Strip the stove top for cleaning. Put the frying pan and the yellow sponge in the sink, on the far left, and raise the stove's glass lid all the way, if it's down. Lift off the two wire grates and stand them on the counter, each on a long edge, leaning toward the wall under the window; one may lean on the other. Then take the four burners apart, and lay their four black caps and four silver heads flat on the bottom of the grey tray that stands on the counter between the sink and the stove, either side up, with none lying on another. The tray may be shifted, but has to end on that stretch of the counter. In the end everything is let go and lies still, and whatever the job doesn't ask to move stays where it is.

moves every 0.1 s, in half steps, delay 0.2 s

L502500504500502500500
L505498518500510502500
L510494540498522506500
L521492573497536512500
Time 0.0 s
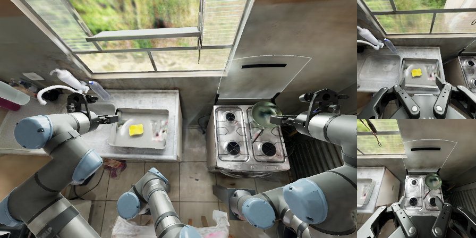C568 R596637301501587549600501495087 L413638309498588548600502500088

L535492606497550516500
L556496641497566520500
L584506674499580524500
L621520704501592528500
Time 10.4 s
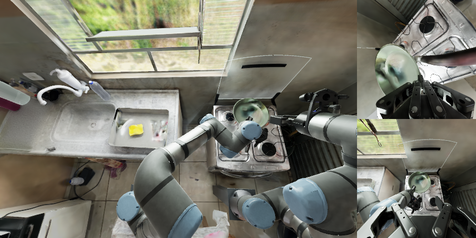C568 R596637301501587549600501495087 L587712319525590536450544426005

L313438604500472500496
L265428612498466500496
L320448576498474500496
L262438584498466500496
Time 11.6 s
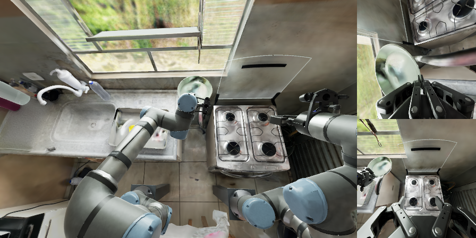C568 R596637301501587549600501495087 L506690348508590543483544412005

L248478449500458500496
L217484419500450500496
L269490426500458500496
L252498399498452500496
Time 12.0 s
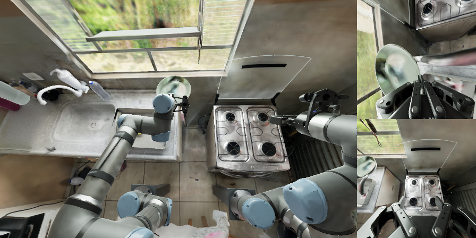C568 R596637301501587549600501495087 L477686345501590544498544410005

L259510375498450500496
L312512396498460500496
L315522378500456500496
L330530368500454500496
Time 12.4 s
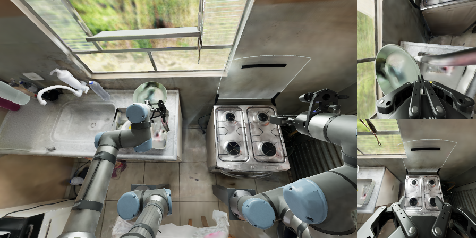C568 R596637301501587549600501495087 L446685334493590543515544411005

L338540357500452500496
L354546357500452500496
L380548371500458500496
L409544392500464500496
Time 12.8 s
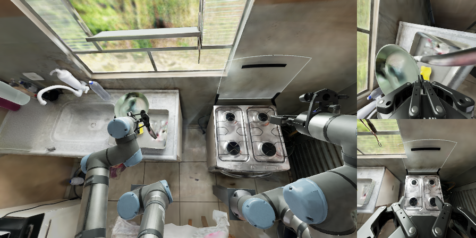C568 R596637301501587549600501495087 L424688319484590541532544416005

L437536421500474498496
L462526448500484498496
L479516471498490498496
L491510484
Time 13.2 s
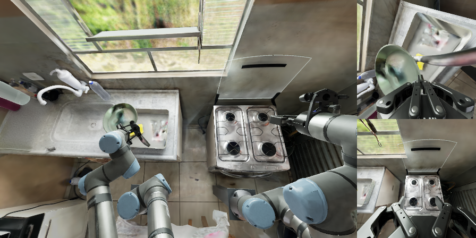C568 R596637301501587549600501495087 L412693305478590538545544422005

L496506492
L500504496
L500504498
hold
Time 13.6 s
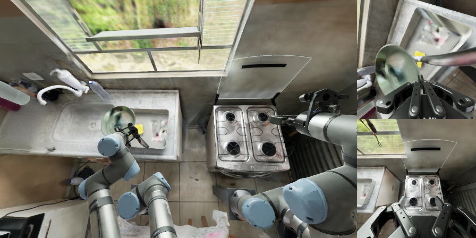C568 R596637301501587549600501495087 L410694303477590537547544423005

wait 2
L496500504
L479494515500494500496
L451488532500486500496
L416478552500476500496
L379476575500464500496
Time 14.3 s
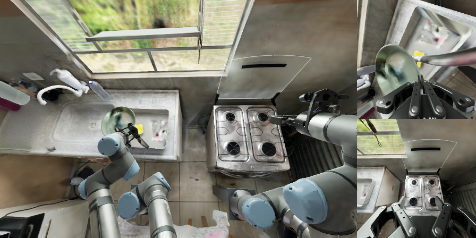C568 R596637301501587549600501495087 L409695303478590536548543423005

L342480593498456498496
L307492610498448498496
L276510620498440498496
L318514594500452500496
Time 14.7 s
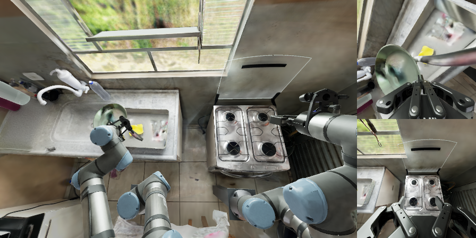C568 R596637301501587549600501495087 L397693311474591532558542430005

L300532597500448500496
L282554596500446500496
L251582599500440502496
L298572577500452502496
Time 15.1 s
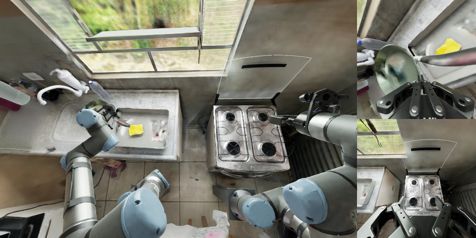C568 R596637301501587549600501495087 L373695323468591525573541444005

L287596571500448502496
L283616562500448502496
L330596547502458502496
L320614540502456504496
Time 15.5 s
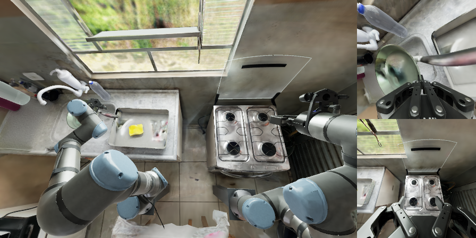C568 R596637301501587549600501495087 L347704334463591516583540462005

L322628532502456504496
L321640524502456504496
L331642517502458504496
L358628508502464504496
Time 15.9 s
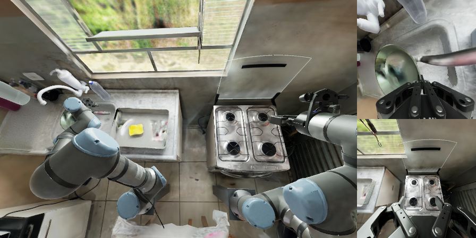C568 R596637301501587549600501495087 L325718339460591509588541478005

L394598503500472504496
L432564501500482502496
L460536500500490502496
L478518501
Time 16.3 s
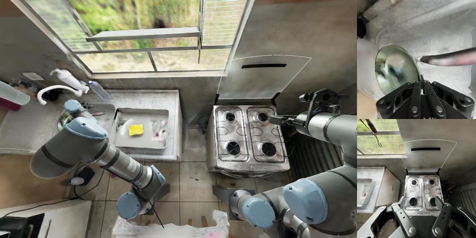C568 R596637301501587549600501495087 L307734340458591503590542492005

L488506501
L492502502
L494498502
L496498502
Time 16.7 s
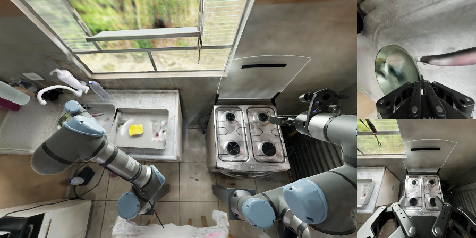C568 R596637301501587549600501495087 L304738340457590501590543495005

L496498500
L498498500
hold
hold
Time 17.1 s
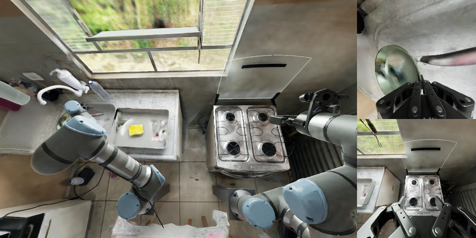C568 R596637301501587549600501495087 L303737340457590502590543495005

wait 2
L502510504
L502522508
L501534512
L501538514
L503542516
L503544516
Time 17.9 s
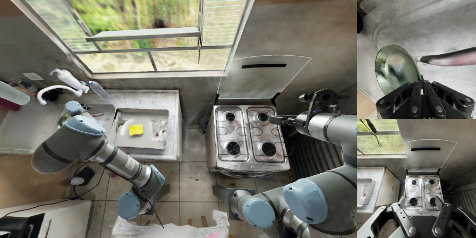C568 R596637301501587549600501495087 L303739341457590502590543495005

L503546518
L503546518
L501540516
L501540514
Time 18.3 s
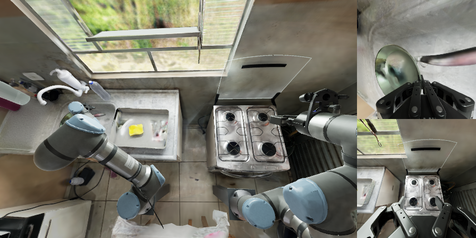C568 R596637301501587549600501495087 L303744343457590502590543495005

L501542512
L501544512
L504542510
L504544510
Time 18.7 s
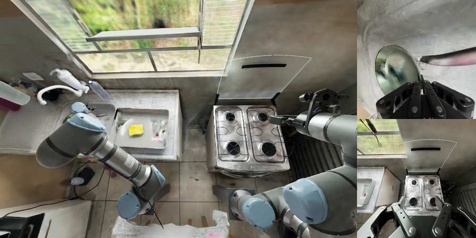C568 R596637301501587549600501495087 L303749344457590502590543495005

L504546508
L502546506
L502548504
L502548504
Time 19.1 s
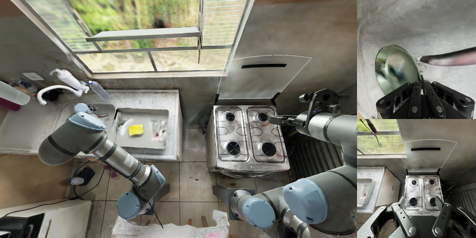C568 R596637301501587549600501495087 L303754345457590502590543495005

L502546502
L502536502502500500522
L502524502502500500522
L502514502502500500522
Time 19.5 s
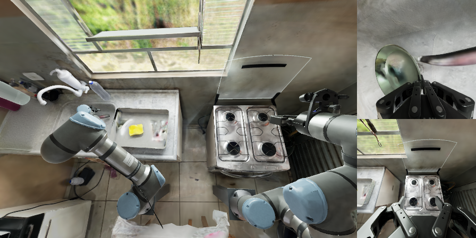C568 R596637301501587549600501495087 L303760345457590502590543495005

L502510502500500500522
L504508500500500498516
L504506498
L504504500
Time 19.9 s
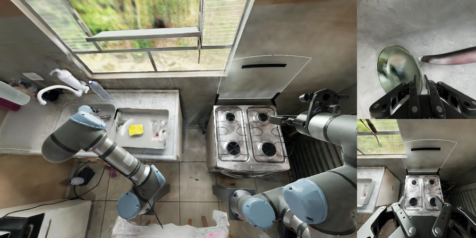C568 R596637301501587549600501495087 L303762346457590502590544496026

hold
hold
hold
hold
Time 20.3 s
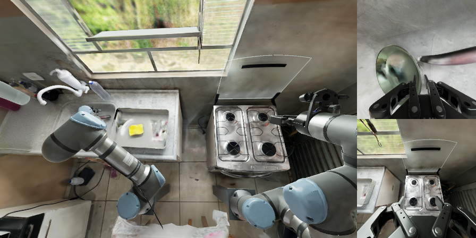C568 R596637301501587549600501495087 L303762346457590502590543496027

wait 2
L510472498
L522446499
L530398499
L536360500
L548336496498508500540
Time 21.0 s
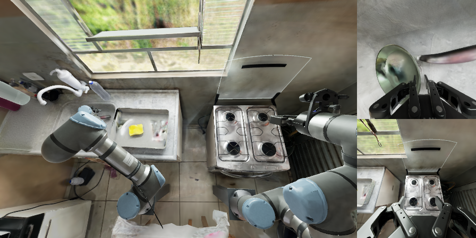C568 R596637301501587549600501495087 L305760345458591502590542495027

L556324492496514498540
L548362494496514498540
L577378487494526496540
L603390481492536492540
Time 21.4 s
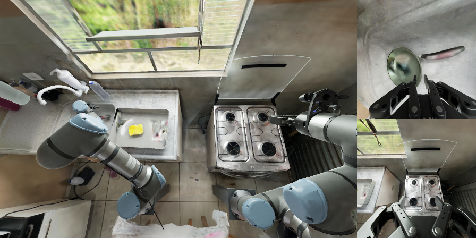C568 R596637301501587549600501495087 L310743345458591502590542493031

L629392476490546490538
L647390470489552487523
L617416477490542490521
L607426479492538492518
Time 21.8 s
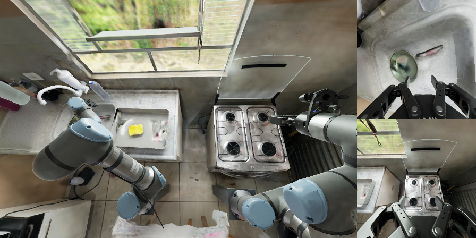C568 R596637301501587549600501495087 L321729343461592505590539480068

L595436482492534492507
L571452487494526494500
L548466492496518496500
L528480495498510498500
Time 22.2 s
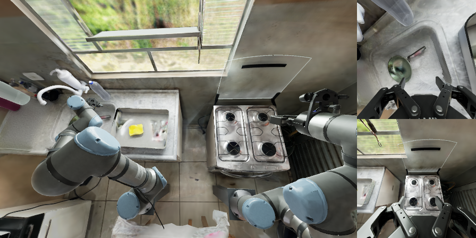C568 R596637301501587549600501495087 L334719340466594507587534463088

L514488499
L508492500
L504494500
L502496502
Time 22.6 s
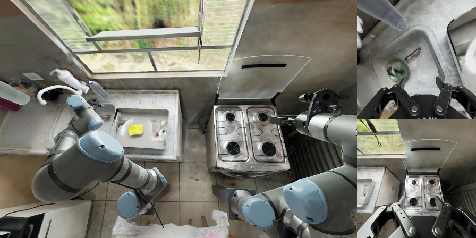C568 R596637301501587549600501495087 L339717339468595508585532458088

hold
hold
hold
hold
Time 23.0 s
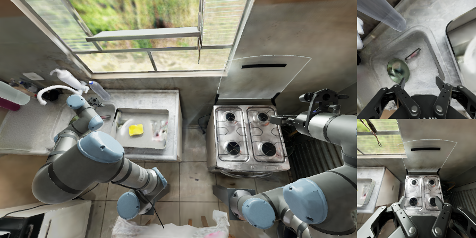C568 R596637301501587549600501495087 L339716339468594508585532458088

L510502500498506500500
L540506500494518496500
L584514498488536491500
L636522492483558485500
L685530484477578479500
L723534472473596475500
L748538457471606473500
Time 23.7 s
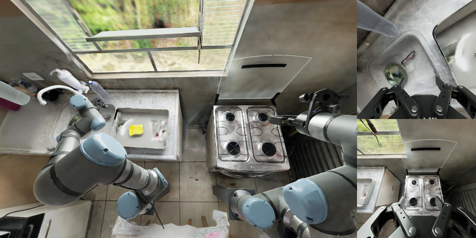C568 R596637301501587549600501495087 L348717339472596508579528446088

L757538443473612471500
L698530451479586477500
L689528444483584477500
L671526439485576479500
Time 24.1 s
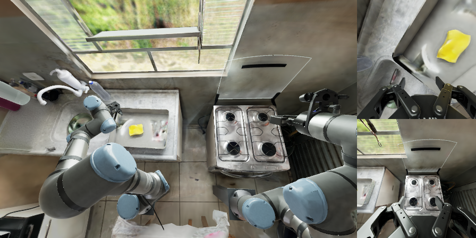C568 R596637301501587549600501495087 L376721335486599506552512415088

L655522441487570481500
L624518447489558483500
L586512462492540490500
L551508476496524494500
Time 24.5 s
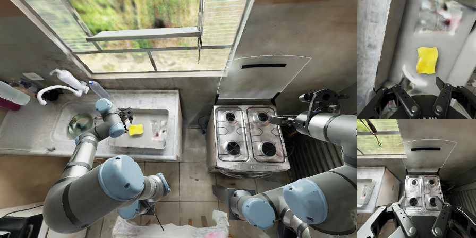C568 R596637301501587549600501495087 L397724329496600502522503403088

L527504487498512496500
L512504493
L506502496
L504502496
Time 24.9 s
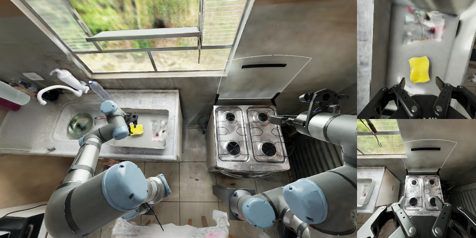C568 R596637301501587549600501495087 L405725325500600500509500400088

hold
hold
hold
hold
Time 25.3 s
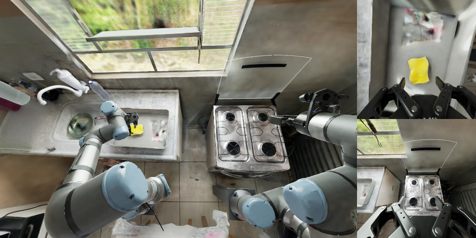C568 R596637301501587549600501495087 L406726325500600500509500400088

hold
L500512502
L500524502
L502528502
L502538502500498500500
L504542502
L504542502
L504544502500496500500
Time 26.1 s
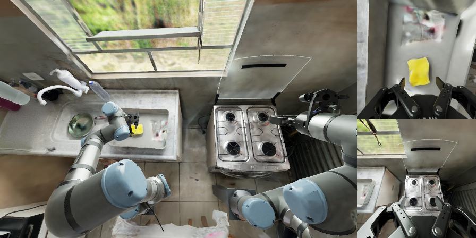C568 R596637301501587549600501495087 L406729325500600500509500400088

L506546502
L506542502
L506544502
L506546502500496500500
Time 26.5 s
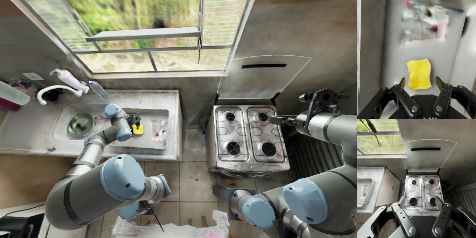C568 R596637301501587549600501495087 L407734325500600500510500401088

L504540502
L502530502500498500460
L502520502500498500460
L500512502498500500460
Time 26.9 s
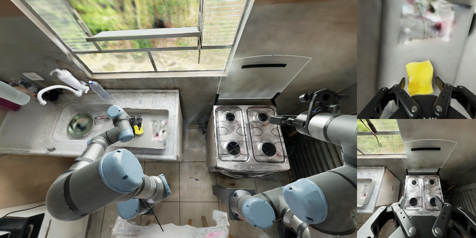C568 R596637301501587549600501495087 L407739325500600500511500401088

L500506500
L500504500500500500460
L500502500500500500460
L500502500500500500460
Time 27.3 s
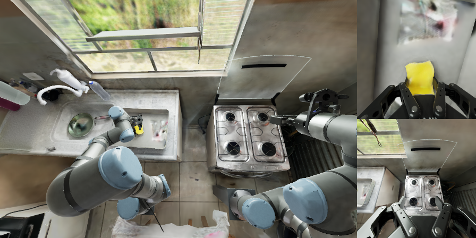C568 R596637301501587549600501495087 L407740325500600500512500401068

L500502500500500500460
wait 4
L500474500
L500448500
L496406500
L492370504
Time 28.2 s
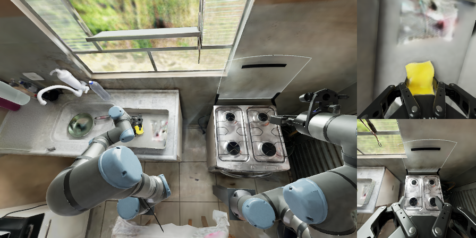C568 R596637301501587549600501495087 L407740325500600500512500401068

L460358506
L428356509500502500490
L395366509500504500490
L371376512500506500490
